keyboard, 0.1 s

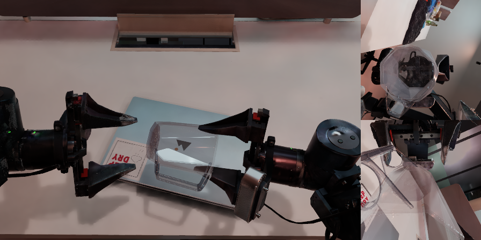R 38 409 256, -97 3 23, 6 -92 40, 75. L -80 393 256, 97 17 18, 9 -93 36, 86. Camera 603, 0 79 61, 100 0 0

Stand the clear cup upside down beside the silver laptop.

R> a1 x15 L> d1
